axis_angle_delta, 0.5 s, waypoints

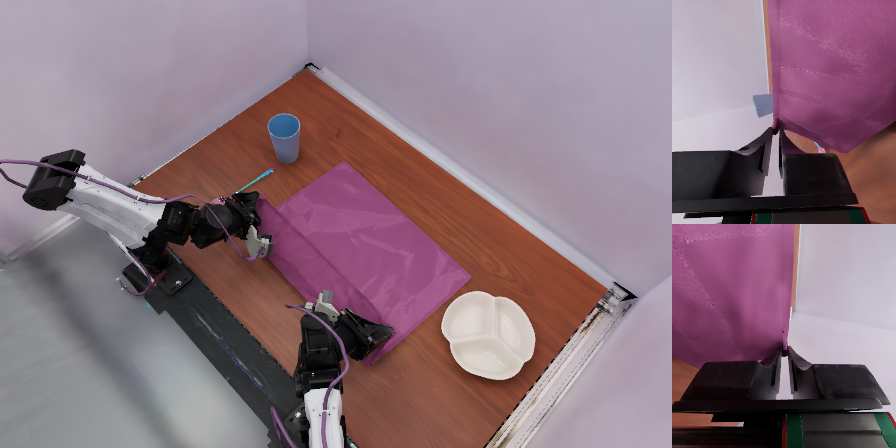R 242 -242 119, 93 -5 -36, 36 -4 93, 9. L 261 210 121, 93 -3 -37, -37 -2 -93, 8. Camera -99 -430 1192, 36 36 -86, 71 -71 0

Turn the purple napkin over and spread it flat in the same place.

right position: 2.8 -0.1 1.3; rotation: -0.44 -0.83 0.33 4.0; gripper: 0.0
left position: 2.6 0.3 1.1; rotation: 0.50 -0.85 -0.15 4.3; gripper: 0.0
